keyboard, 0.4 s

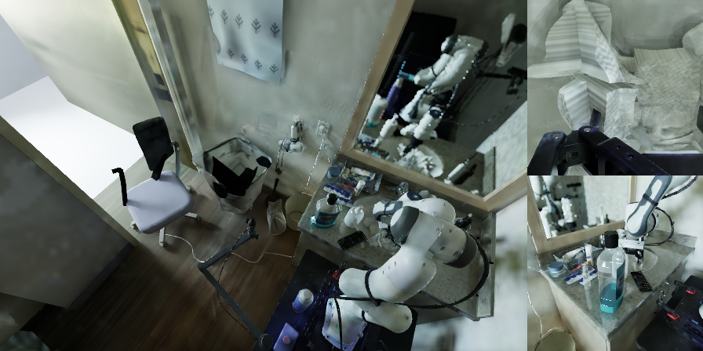R 668 1257 556, 0 100 0, 9 0 100, 87. Camera 1229, 0 80 59, 100 0 0

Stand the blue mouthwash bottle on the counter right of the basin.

> a10 r92 w3
